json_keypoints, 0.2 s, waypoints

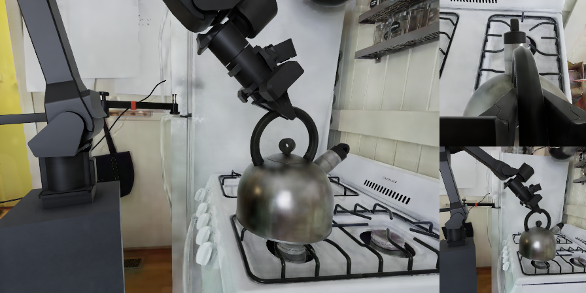R 371 -65 261, 70 -19 -69, -26 -97 0, 12. Camera 78 -394 266, 41 90 -17, 91 -41 3
{"arm": {"points": [287.0, -42.8, 343.8, 375.0, -49.5, 260.8, 366.5, -80.7, 260.7]}}

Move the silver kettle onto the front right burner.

{"arm": {"points": [283.7, -41.8, 324.7, 369.1, -55.3, 240.8, 363.4, -75.3, 240.7]}}
